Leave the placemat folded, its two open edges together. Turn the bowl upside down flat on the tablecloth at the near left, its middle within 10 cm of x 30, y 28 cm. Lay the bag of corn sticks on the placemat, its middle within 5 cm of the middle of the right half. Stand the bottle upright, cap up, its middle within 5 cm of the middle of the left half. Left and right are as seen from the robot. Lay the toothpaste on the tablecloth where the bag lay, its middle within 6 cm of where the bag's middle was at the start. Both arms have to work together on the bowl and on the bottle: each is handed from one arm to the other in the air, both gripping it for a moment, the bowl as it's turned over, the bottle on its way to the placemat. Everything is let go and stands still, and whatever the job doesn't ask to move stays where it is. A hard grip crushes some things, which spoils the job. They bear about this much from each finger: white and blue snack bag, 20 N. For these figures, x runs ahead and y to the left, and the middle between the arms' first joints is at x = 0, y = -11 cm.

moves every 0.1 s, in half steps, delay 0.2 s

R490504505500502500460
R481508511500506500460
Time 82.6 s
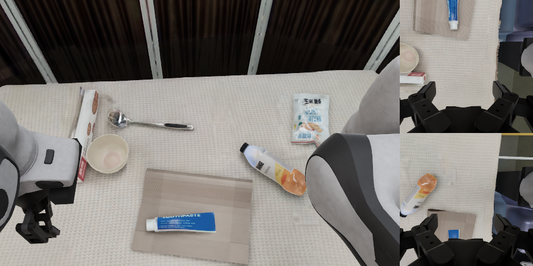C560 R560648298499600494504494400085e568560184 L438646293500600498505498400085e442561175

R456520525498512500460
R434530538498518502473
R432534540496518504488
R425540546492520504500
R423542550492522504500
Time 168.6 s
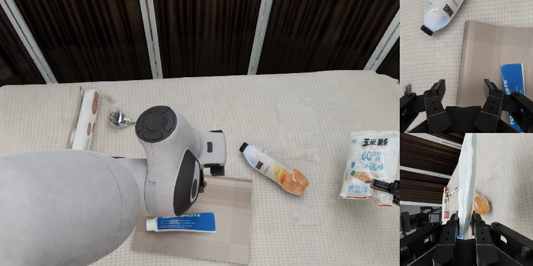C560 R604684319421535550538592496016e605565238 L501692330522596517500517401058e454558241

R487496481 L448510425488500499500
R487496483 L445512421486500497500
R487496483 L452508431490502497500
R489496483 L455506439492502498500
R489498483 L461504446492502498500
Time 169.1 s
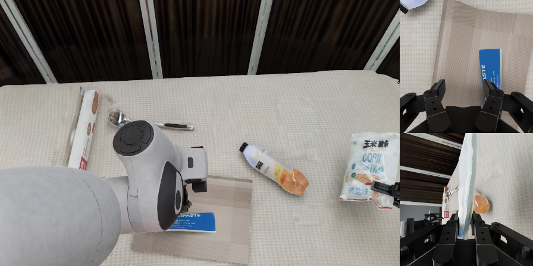C560 R604684317421535550538592496016e604564238 L492697319521597509504508400058e452557237

R493498488 L467502452492502498500
R496498494 L471502456494502498500
L474498462
L478496469496504498500
L483494475
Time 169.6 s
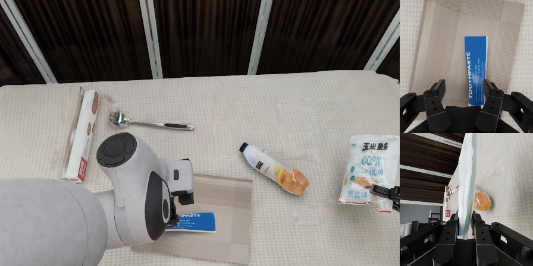C560 R603684315421534550538592497016e603563237 L485700311521598504507502400058e451556234

L485492477
L485494477
R502504498 L483494475498504498500
R502504498 L483494475
L485492479
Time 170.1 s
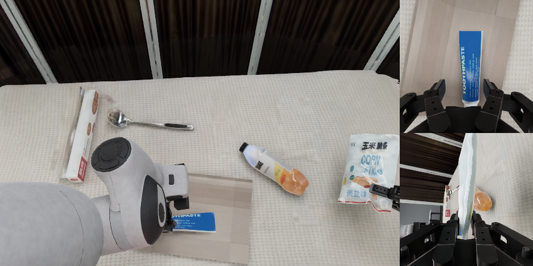C560 R602683316420534550538592497016e603563237 L483701308521598502508500400058e450555234

L489490483
L493488486
L495488488500506496500
L495488488500506496500
L497488490
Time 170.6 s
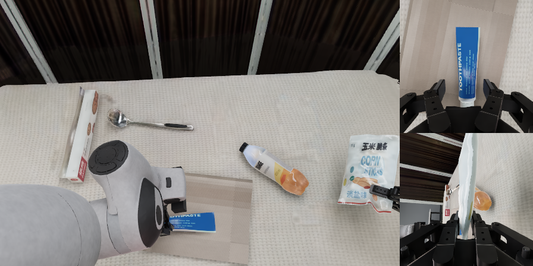C560 R602683315420535550538592497016e603563237 L482702307521598501508499400058e450555233

L496490494
L500494496
L502498498
L504502498
L504504500
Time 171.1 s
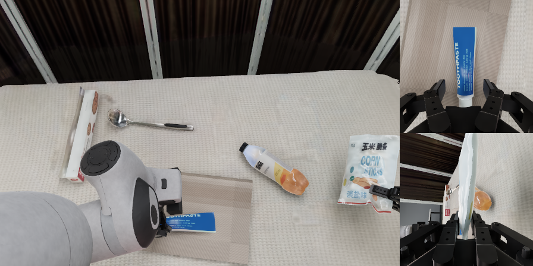C560 R602683315420535549538592497016e603563237 L481700305523597501506500400058e449554231

L502504502
L500504502
L500504504
L500504502
L500504502
L500504502
L500504502
L500504502
L500504502
L502504502
L502504502
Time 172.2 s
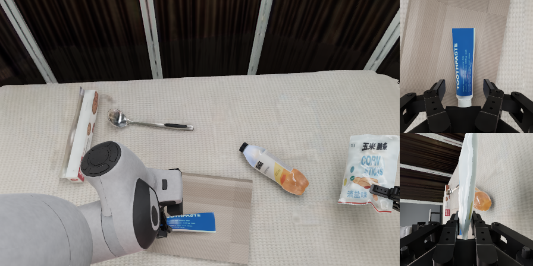C560 R603683315420535549538592497016e603563237 L481700305523597501506500400058e449554230

L502504504
L502502504
L502500504
L502500506
L502500506
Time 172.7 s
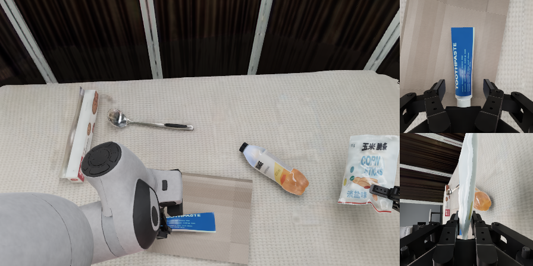C560 R603684315420534549538592497016e604564237 L481701305523597500506499400058e449555231

L502500504
hold
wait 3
L500508500
L500516500
L500540498
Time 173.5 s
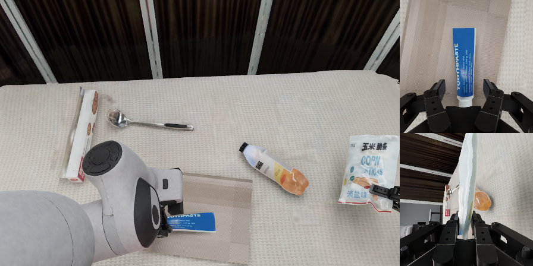C560 R603684315420534549538592497016e604564237 L481701305523597501506499400058e449555232

L500560498
L502576498
L506584500
L508570502
L508554504
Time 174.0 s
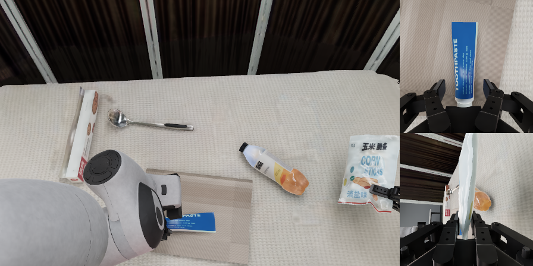C560 R603684315420534550538592497016e604564237 L480708305523597501507500400058e451557238

L506530508
L504510508
L502498508502502498460
L502492506502502498460
L502492504502502500460
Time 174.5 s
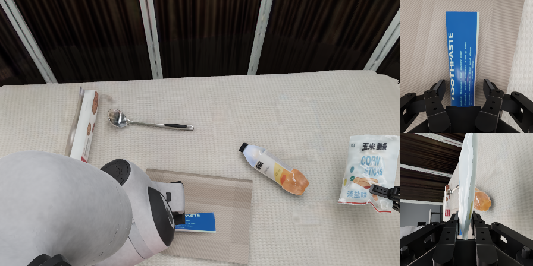C560 R603684315420534550538592497016e604564237 L481717305522598500507499400057e454562248

L502492502502502500473
L502494500502502500479
L500494500502502500479
L500494500502502500479
L498494500
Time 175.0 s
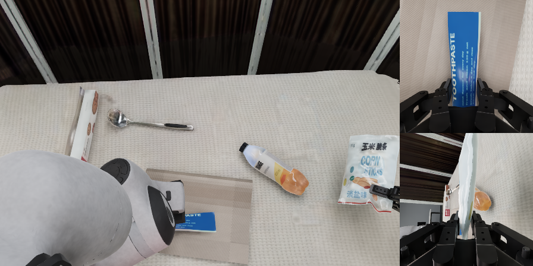C560 R603684315420534549538592497016e604564237 L481717305522598501507499400035e454562248

L498494500
L498494500
L498494498
L500496498
L500496498
L500496498
L498496498
L498478498
L498464496
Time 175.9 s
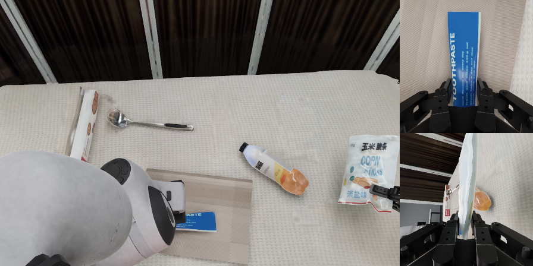C560 R603684315420534549538592497016e604564237 L481717306522598501506500400035e454561248

L498428496
L498396492
L500392492496492500490
L504398492498486500490
L514430495496476500490
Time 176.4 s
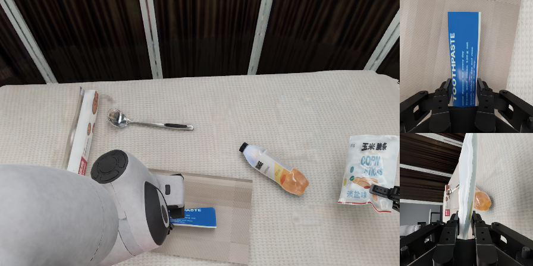C560 R603684315420534549538592497016e604564237 L481706307522597502505500400035e451558239

L522464501496466500490
L535486514492458502490
L549498525492452502490
L564498544492448502490
L577496559494444500490
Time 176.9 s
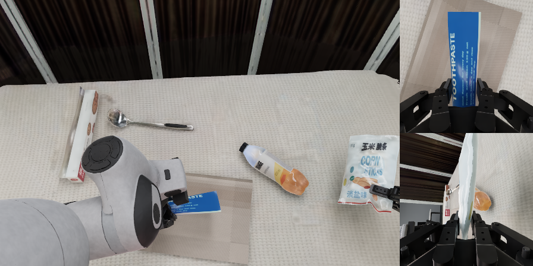C560 R603684315420534549538592497016e604564237 L484695308523597505523500403035e448554227

L584498569492446498490
L588504575492448498490
L572512564492460498490
L572514566492462498490
L574514566492462498490
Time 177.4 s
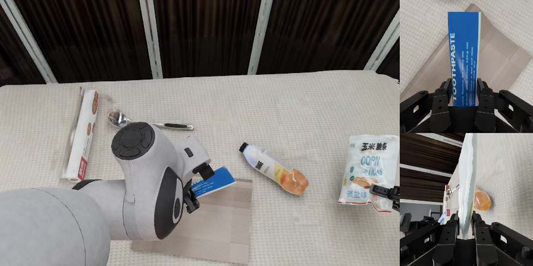C560 R603684315420534549538592497016e604564237 L496690316522597510553496415035e451555230

L574512566492464500490
L580510571492464498490
L582510573492464498490
L582510575492462498490
L584512575490462497490
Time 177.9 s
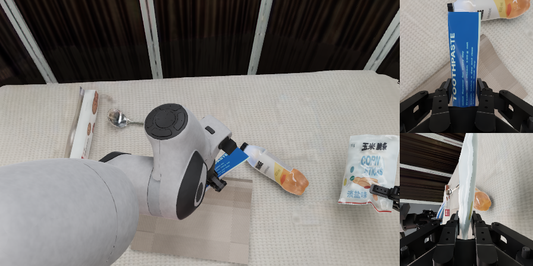C560 R603684315420535549538592497016e604564237 L508688326522597512570493429035e454557238

L586514575490464497490
L586516577492464498490
L566520564494472500490
L566522562494474502490
L568522564492472502490
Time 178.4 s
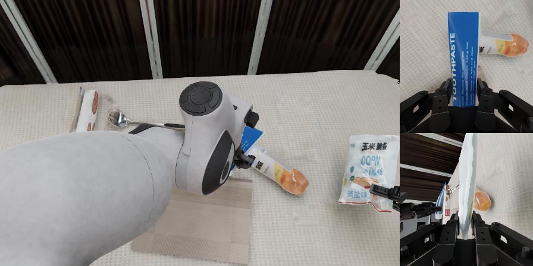C560 R603684315420535549538592497016e604564237 L523686337524596514584487447035e460561245

L576520569492468500490
L565520560494474500490
L568524562496474500490
L572528564496472500490
L580528569496468500490
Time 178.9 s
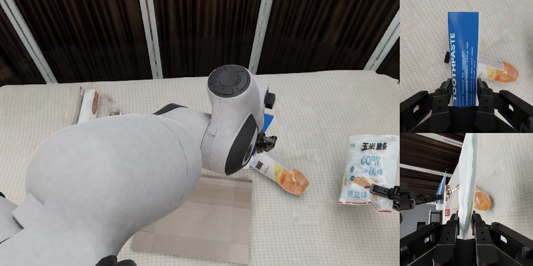C560 R603684315420535549538592497016e604564237 L535685345525596515591483462035e466567252

L567528558496474502490
L573532560496474502490
L574534562496472500490
L582536567498468500490
L569536558498474500490
